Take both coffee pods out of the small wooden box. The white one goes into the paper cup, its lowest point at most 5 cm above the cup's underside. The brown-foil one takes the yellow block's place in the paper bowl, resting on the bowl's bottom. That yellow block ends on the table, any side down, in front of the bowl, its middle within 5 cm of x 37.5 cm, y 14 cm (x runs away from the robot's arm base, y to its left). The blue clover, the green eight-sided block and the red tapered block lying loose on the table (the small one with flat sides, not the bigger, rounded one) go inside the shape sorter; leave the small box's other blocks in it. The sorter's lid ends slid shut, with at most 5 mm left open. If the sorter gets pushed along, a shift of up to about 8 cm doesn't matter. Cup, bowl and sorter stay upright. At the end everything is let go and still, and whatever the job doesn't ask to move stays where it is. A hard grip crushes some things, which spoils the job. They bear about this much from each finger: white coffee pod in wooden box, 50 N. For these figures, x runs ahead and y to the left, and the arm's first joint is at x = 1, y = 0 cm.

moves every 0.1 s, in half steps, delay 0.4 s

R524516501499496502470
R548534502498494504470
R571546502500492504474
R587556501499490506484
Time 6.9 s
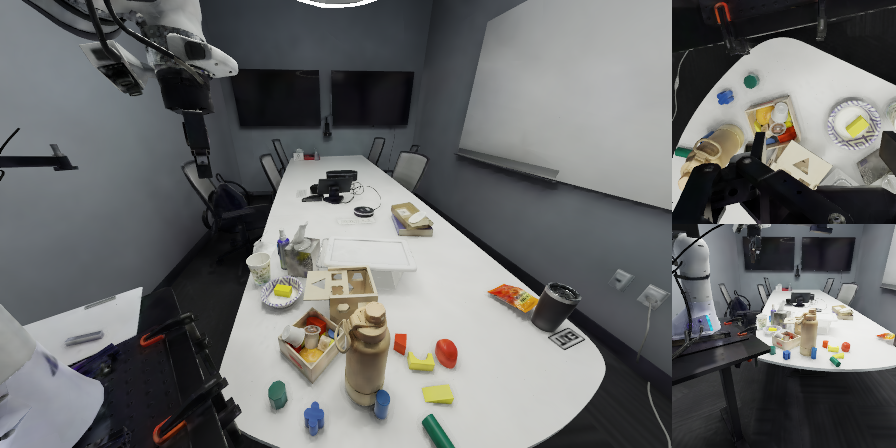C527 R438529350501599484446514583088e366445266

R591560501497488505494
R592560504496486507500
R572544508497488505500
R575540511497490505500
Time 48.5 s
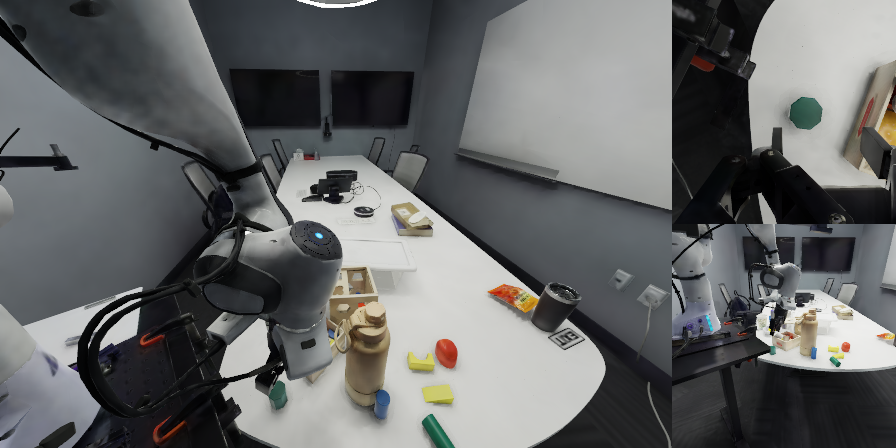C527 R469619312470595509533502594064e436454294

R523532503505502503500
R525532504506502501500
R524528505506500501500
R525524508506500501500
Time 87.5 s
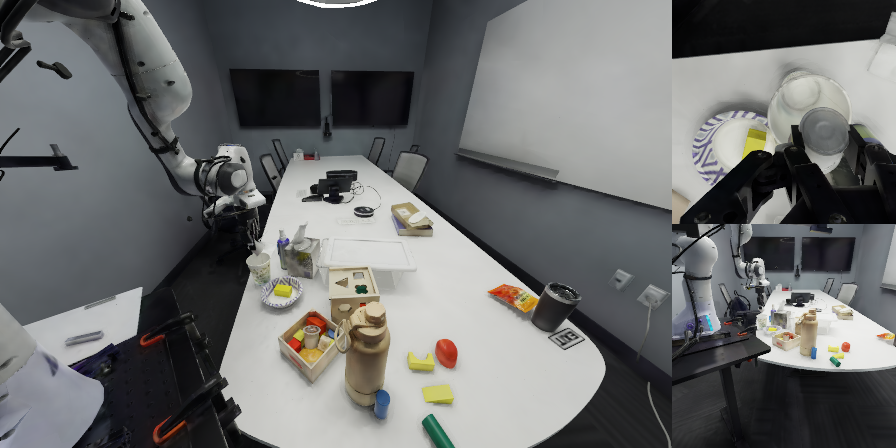C527 R425607414501600500494500600036e408459335

R499496497
R501496498
R500516496
R498534495
R498550495
R499564497
R500568504
R502570510
R502566514
R504560515
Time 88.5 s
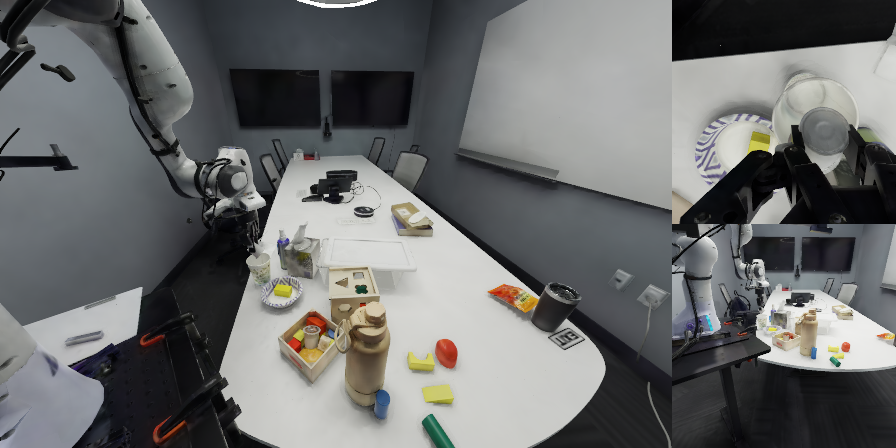C527 R424611412500600498494502600036e408461336

R503552517
R505538516
R505532516
R504528515
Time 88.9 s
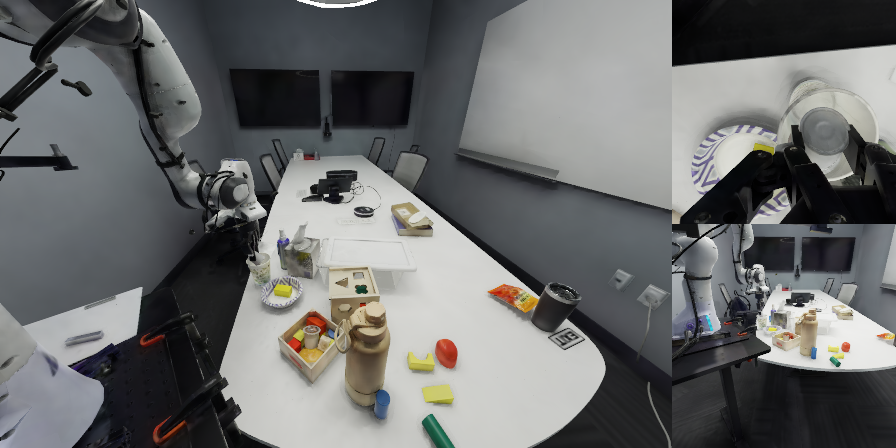C527 R424619411500600498494502600036e409465341

R504528515
R503532513
R503534513
R503530513
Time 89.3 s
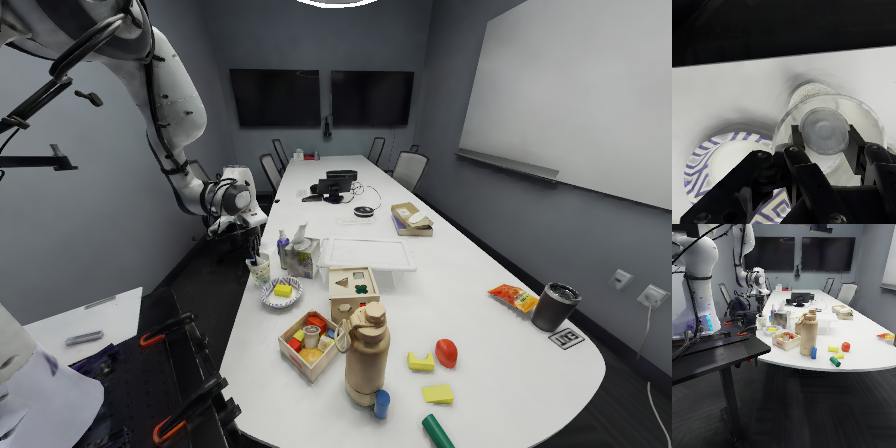C527 R424623412500600498494502600036e410468343

R503524513
R503518513
R503514513
R503512513
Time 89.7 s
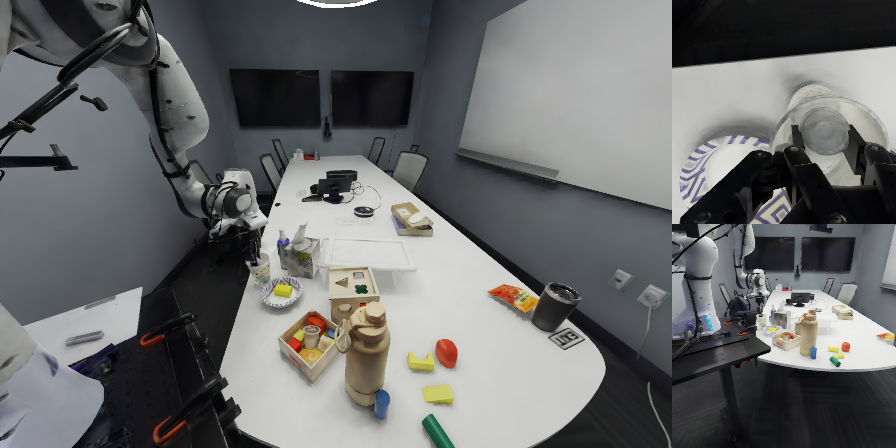C527 R424626412500600498494502600036e410470344

R502512510
R502510505
R501506503
hold
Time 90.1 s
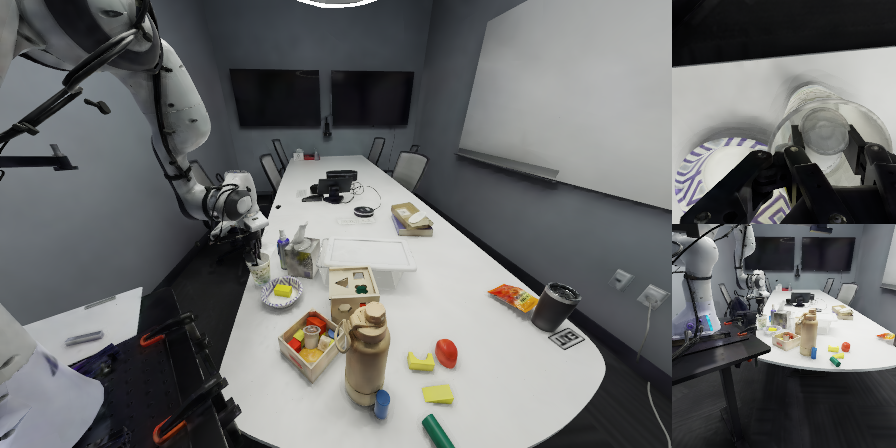C527 R424627413500600499493501600036e411471345

hold
hold
hold
hold
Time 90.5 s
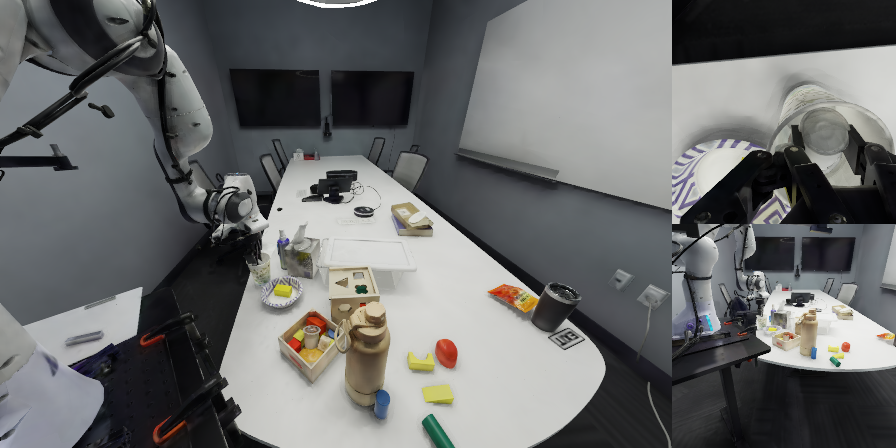C527 R424629413501600500494500600036e411472346

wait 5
R499496497499500502514
R499496497
R499496497
R499496497499500502496
R498472499
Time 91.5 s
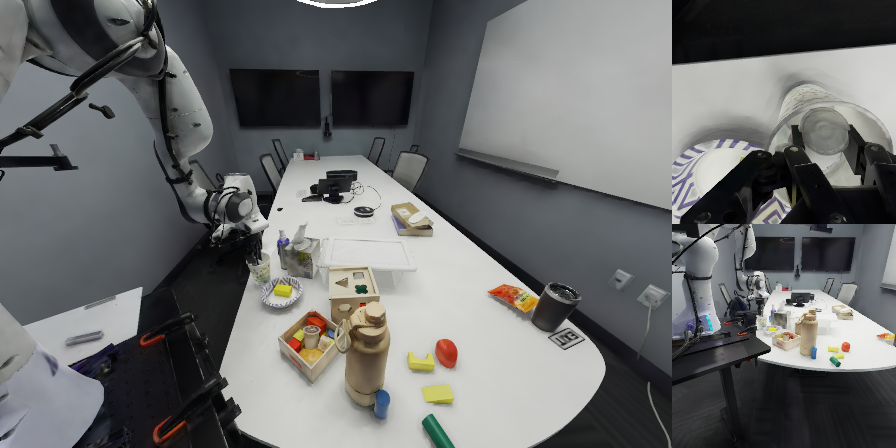C527 R424628414501600500494500600036e411472346

R498448499
R500424496
R502408487499502502500
R525400463498508504500
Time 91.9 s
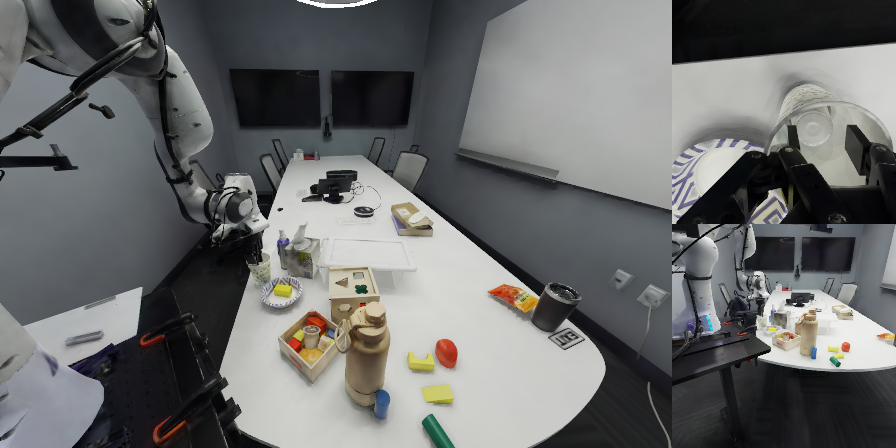C527 R425628414501600500494500600038e411471345

R500500500500500500500
R500500500500500500500
R487520503
R491516504
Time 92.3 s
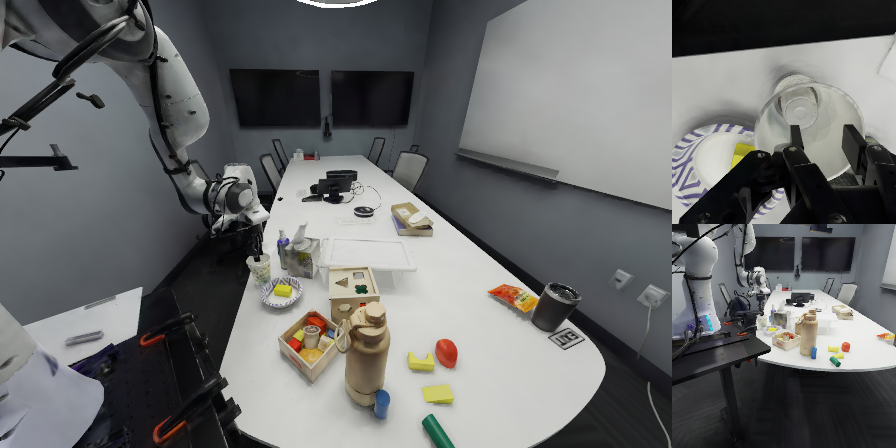C527 R427618416501600502496498600038e411467342

R496510507
R496510507
R498510508
R499508506
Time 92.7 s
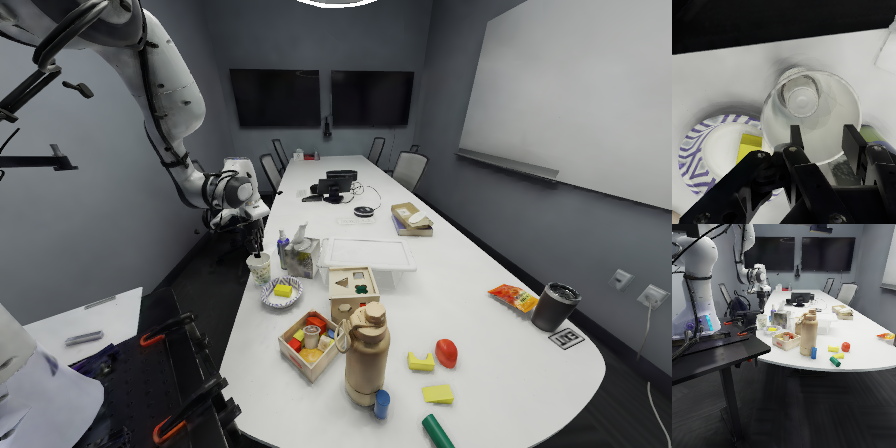C527 R427617415501600501496499600038e411465340

R502506505
R503504504
hold
hold
hold
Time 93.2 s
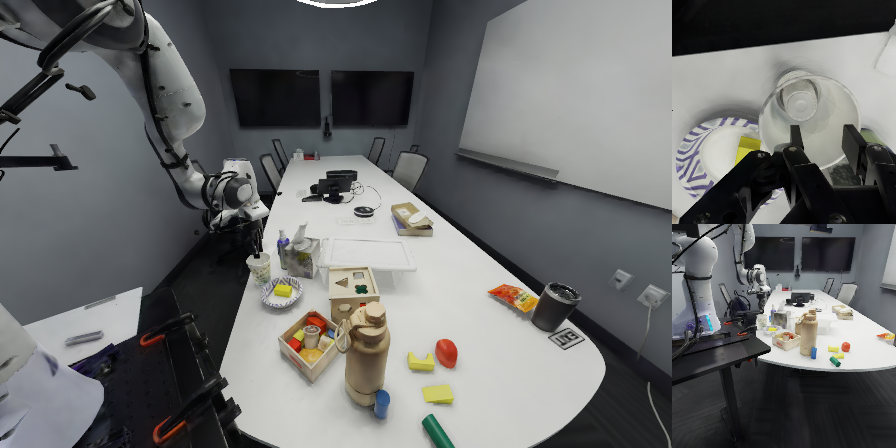C527 R427618415501600501496499600038e410465341

hold
hold
R516468486500504500509
R533436470499510502509
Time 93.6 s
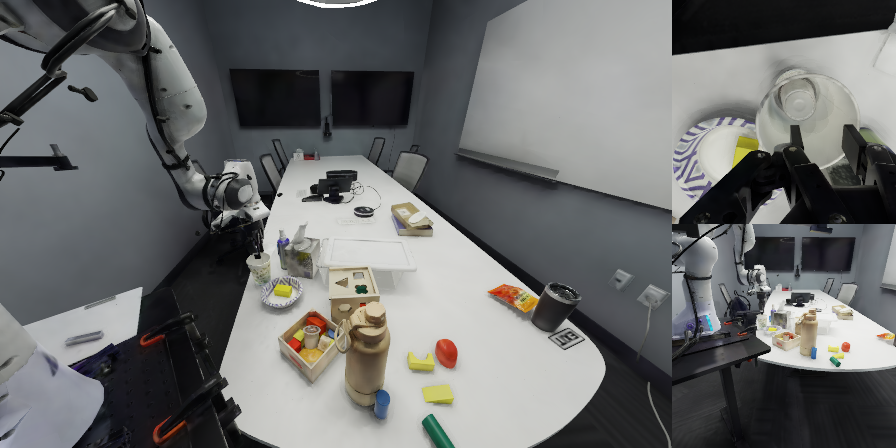C527 R427618416501600502496498600038e410466341

R554438451499512502506
R566448428497512501500
R570466410495512502500
R550480418495508502500
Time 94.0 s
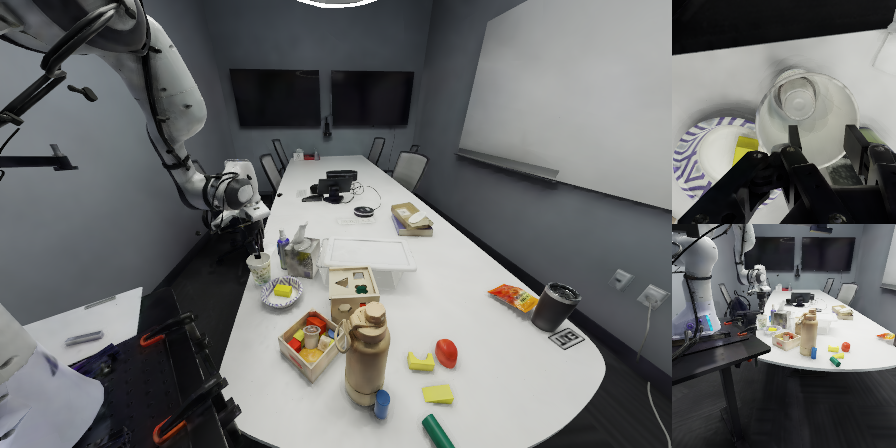C527 R428617416501600503498497600047e411465340

R543500423494510504500
R542514430496512503500
R544524430496514503500
R538524443499510502500
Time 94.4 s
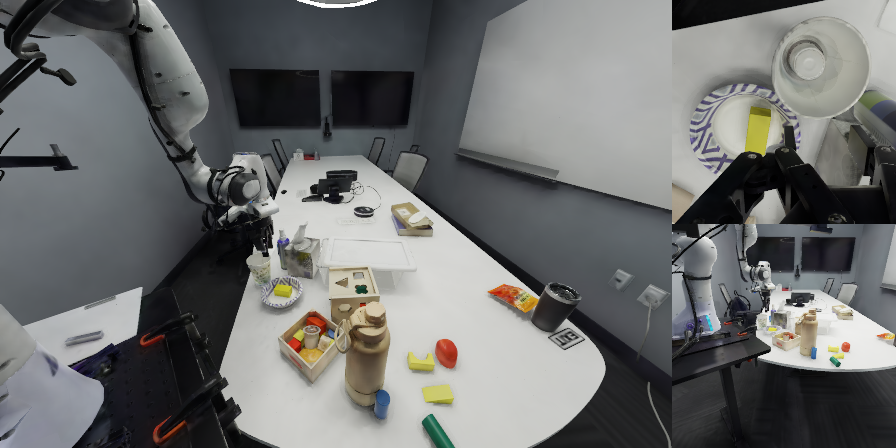C527 R440612409502600503504497600047e413462336

R523536458499510502500
R512542472499508502500
R503546481499508502500
R500544487499506502500
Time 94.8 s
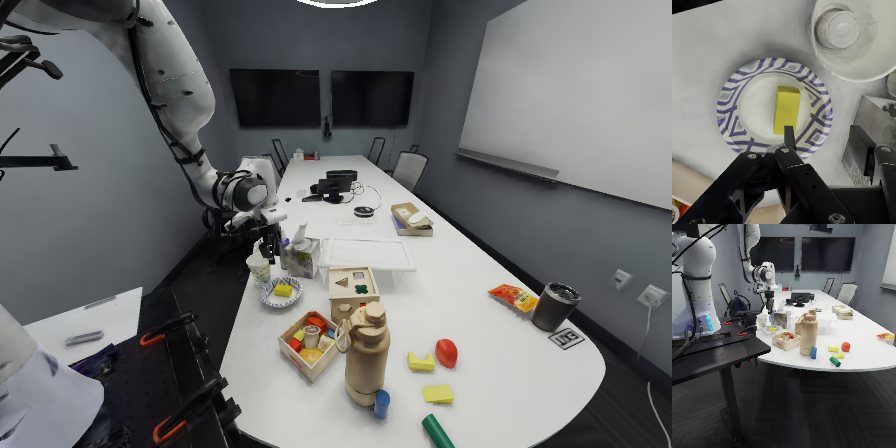C527 R448615401501600501510499599047e417462334

R501538489499506502500
R503530495499506502500
R504524497502506501500
R505522498502506501500
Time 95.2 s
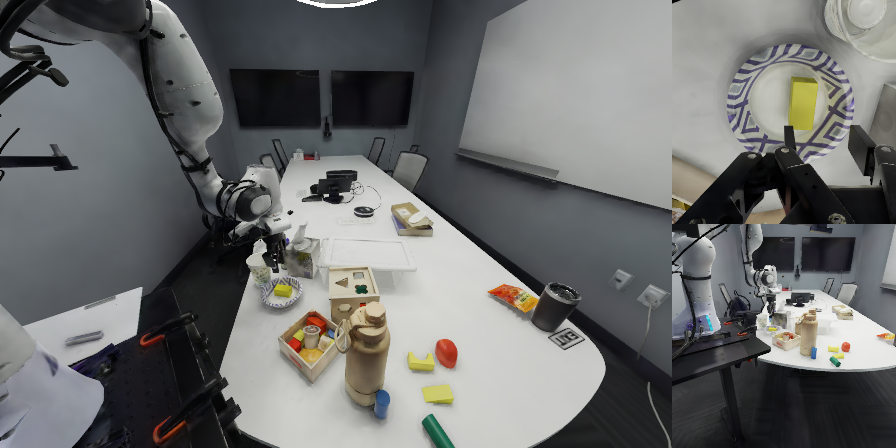C527 R449621397501600500513500599047e419464336

R505522498500508500500
R505522498499508502500
R503518499499506502500
R502512501
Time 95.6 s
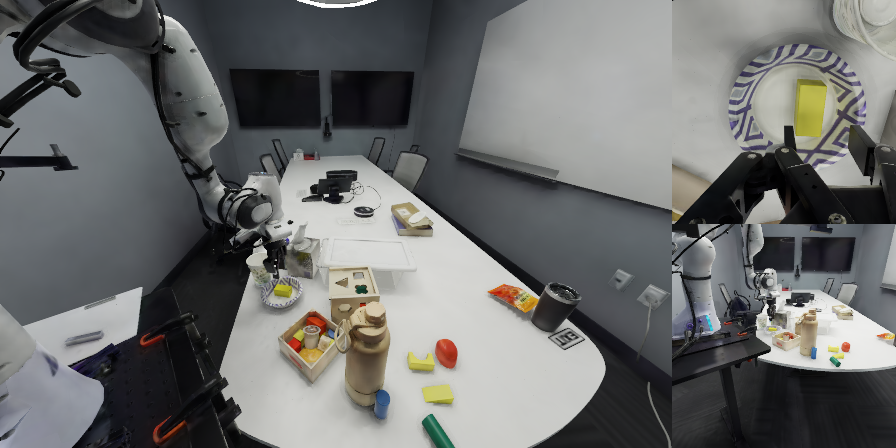C527 R450625396500600500515500599047e420467338

R499506502
hold
hold
hold
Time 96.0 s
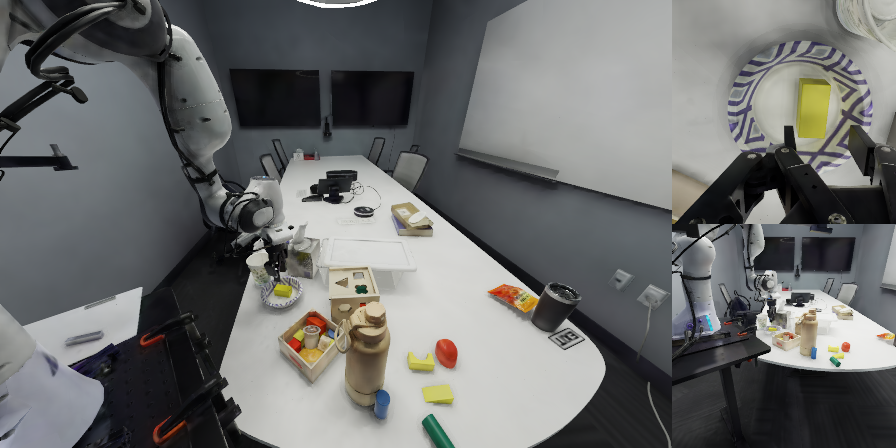C527 R450628396500600499515501599047e421469339

hold
hold
hold
hold
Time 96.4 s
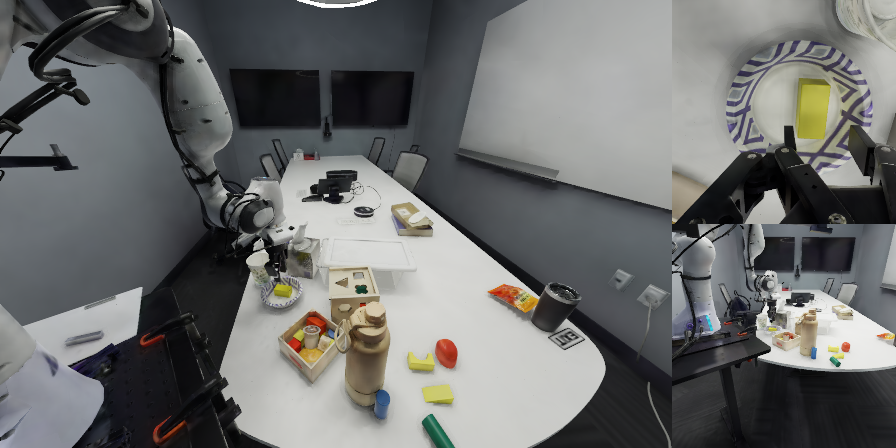C527 R451628396500600499516500599047e421469339

hold
hold
R505524498500502500500
R510544498500506500500
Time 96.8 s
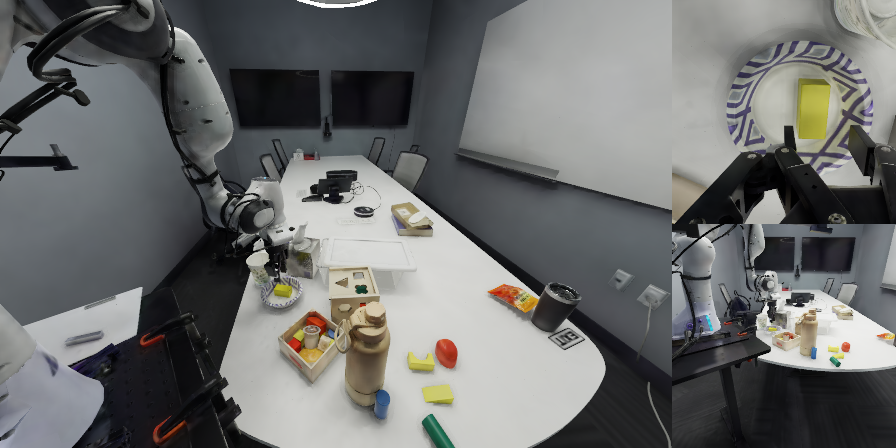C527 R450628396500600500518500598047e422469339

R510546498
R509552500
R505550503
R505544503
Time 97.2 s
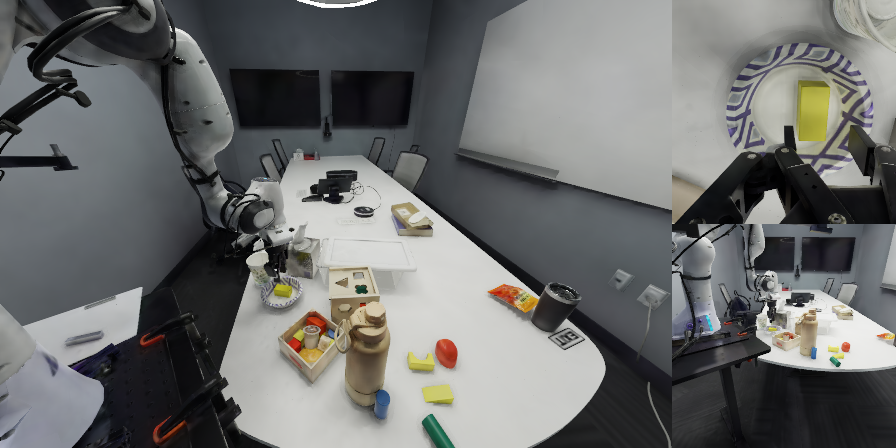C527 R450629396499600500519500598047e423471340

R504532504
R505526503
R505522503
R505520503
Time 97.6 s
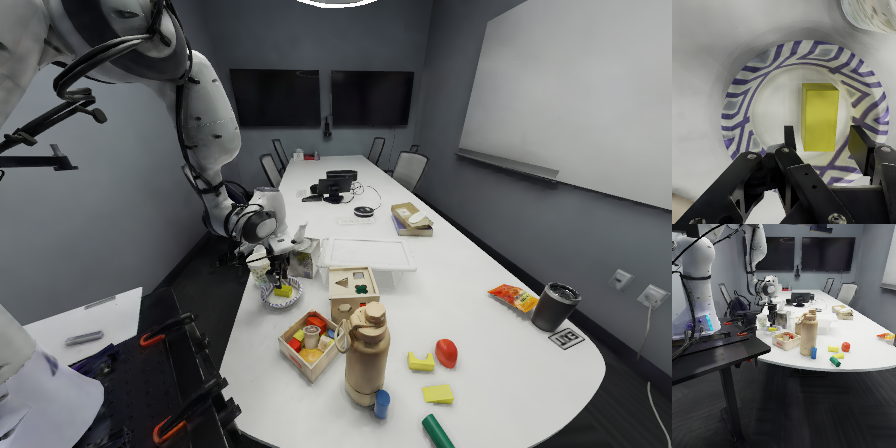C527 R451637395499600500520501598047e425475343

R506520501
R506522501
R506522501
R506518501
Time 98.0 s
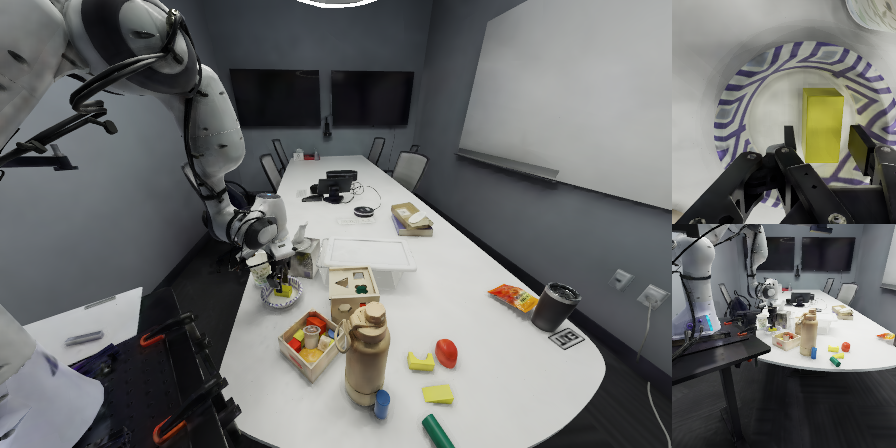C527 R451640396499600500521501598047e426479344

R506512501
R506506501
R506502501
R505500498
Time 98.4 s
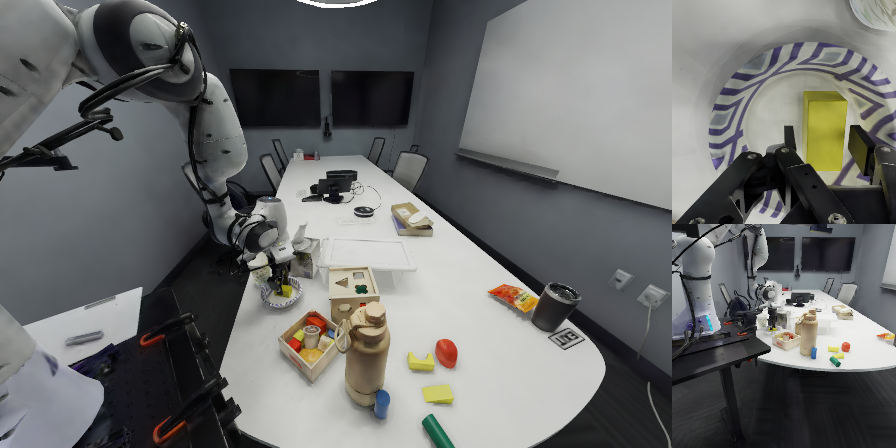C527 R451643396499600500521501598047e426481346

R505500498
R504500497
hold
hold
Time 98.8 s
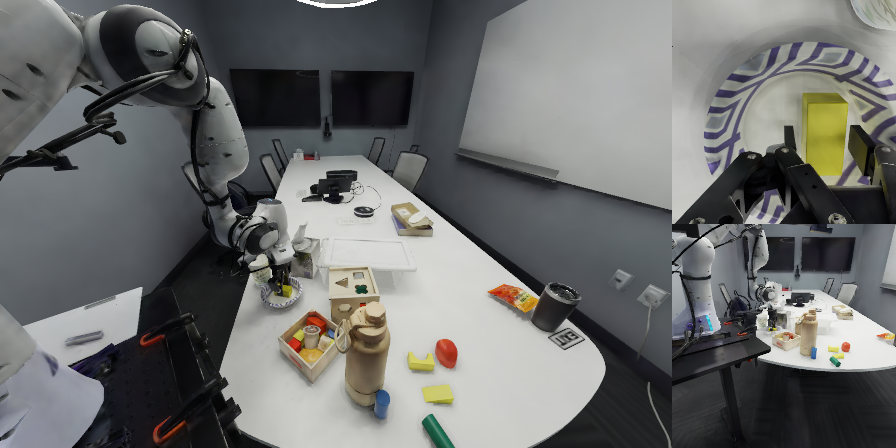C527 R451644396499600500521500598047e427482346

hold
hold
hold
hold
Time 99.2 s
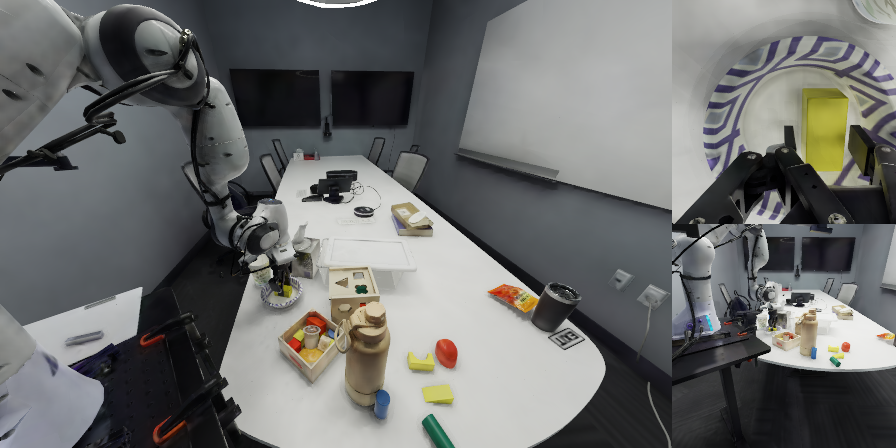C527 R452644396499600500521500598047e427482346

hold
hold
hold
hold
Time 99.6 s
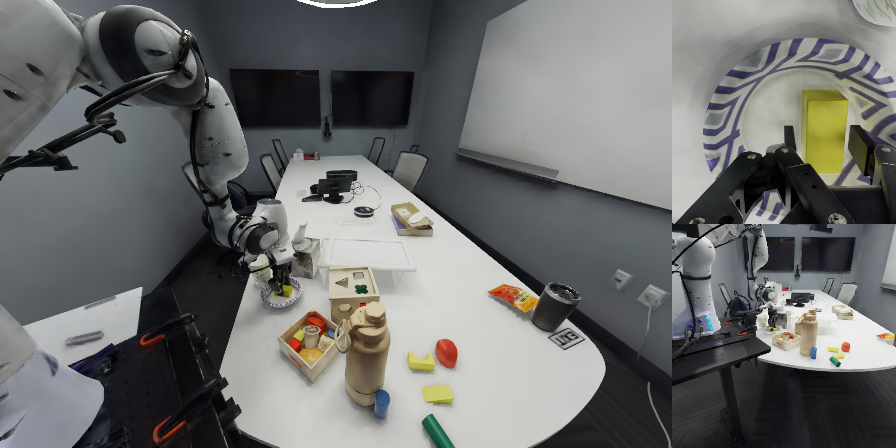C527 R452644396500600500520500598047e426482346

R498500499500500500460
R498498499500500500460
R498498499500500500460
R498498499500500500467
R498498499500500500471
R498498499500500500471
R497464496500502500471
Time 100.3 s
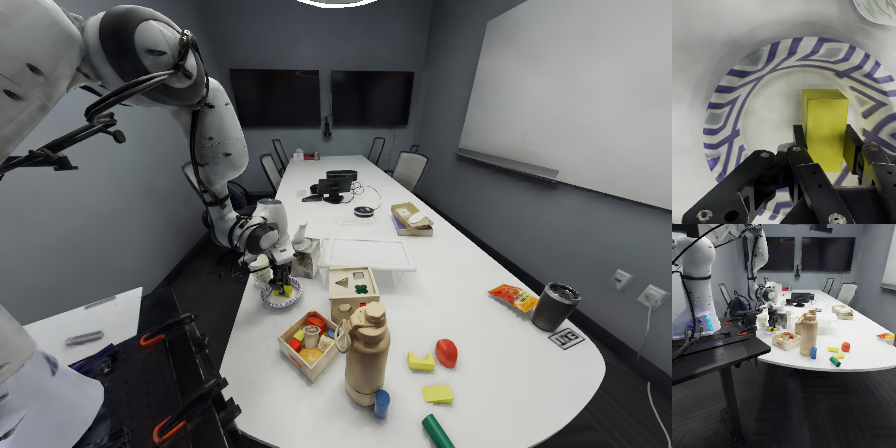C527 R452644396500600500520500598030e426482346

R495428493500504500490
R480400477500516500490
R464380455500528500490
R440378425497534501490
R419384403495538502490
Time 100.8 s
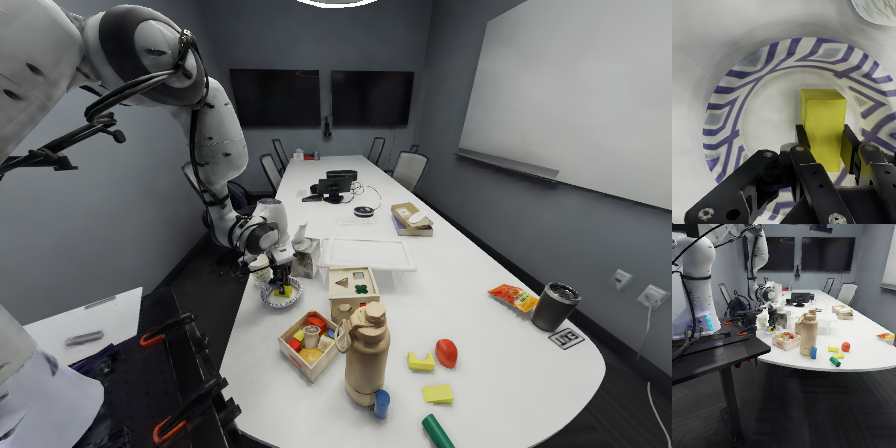C527 R452643397500600500521500598029e425480345

R414404396495536502490
R417422398497536501490
R431438411500532500490
R441472421500536500490
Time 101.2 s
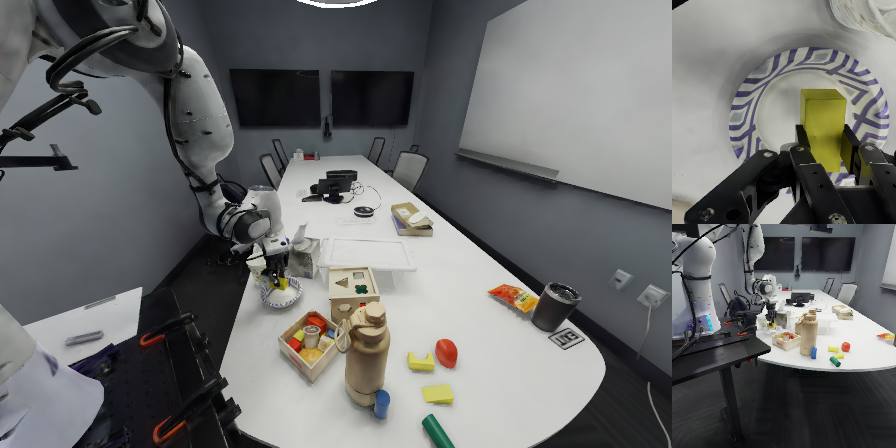C527 R447630391500600501535499593029e419469340

R447500428500542500490
R460536446500542500490
R470560462500538500490
R479574480500532500490
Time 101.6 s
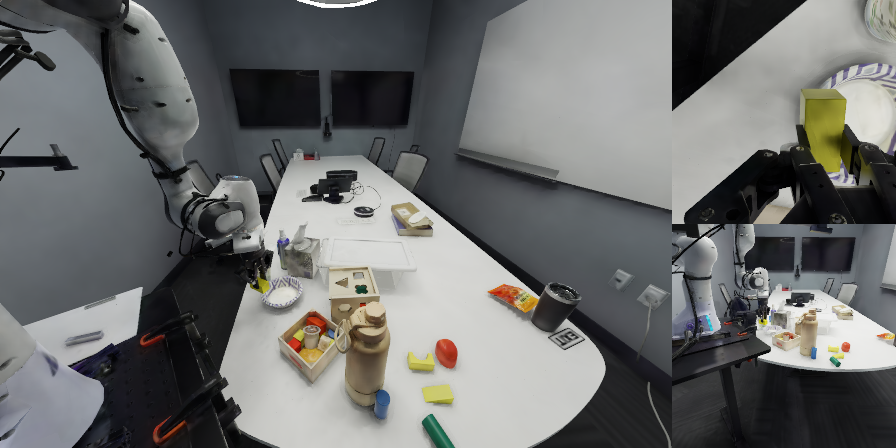C527 R436622379500600500551500586029e412460334

R486564493500522500490
R492562503502518501490
R496554512502516501490
R498550517503516504490
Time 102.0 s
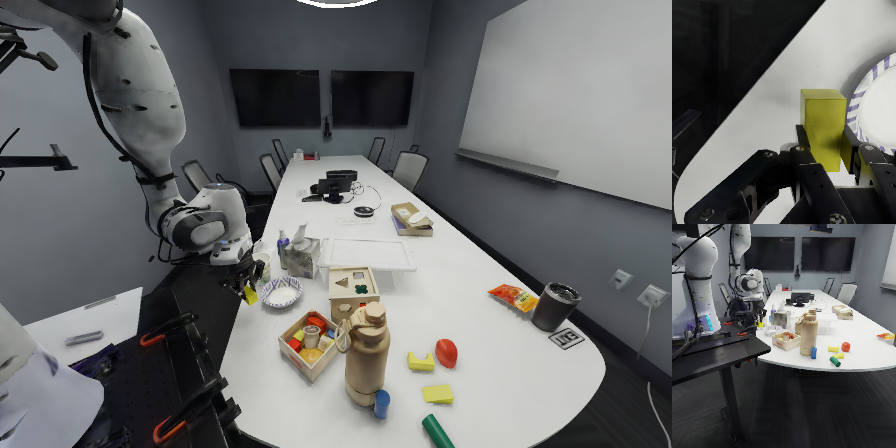C527 R431628371501600500567500574029e411461336

R498546517503514504490
R498540517503512504490
R498534517503510504490
R495530518503508504490
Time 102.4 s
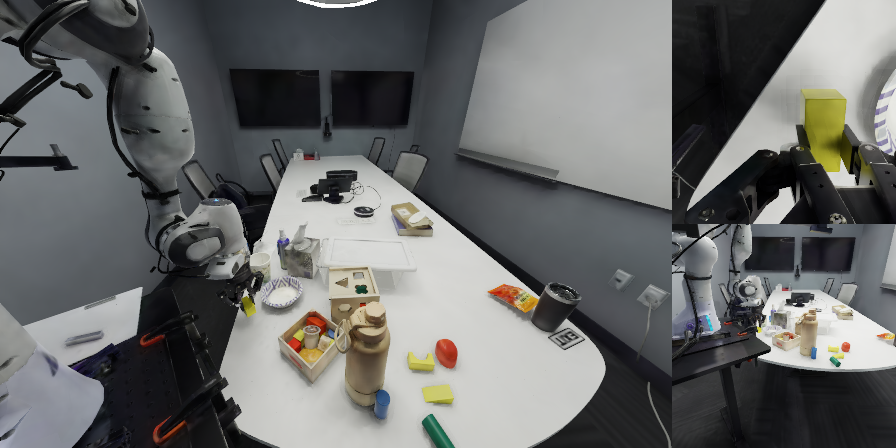C527 R430636369502600499573499569029e413468342

R495528518503508504490
R495526518503508504490
R496524516503508504490
R496518516503506504490
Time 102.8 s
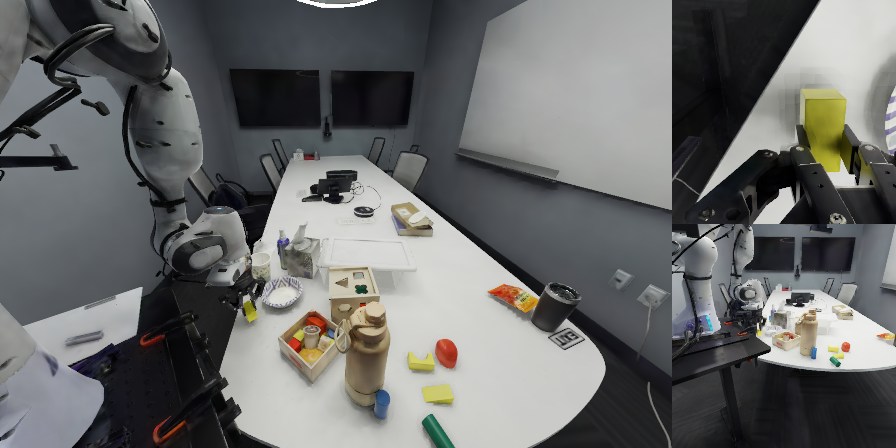C527 R430640369502600499576499565029e415473345

R495514515503506504490
R495508515
R495506515
R495504515
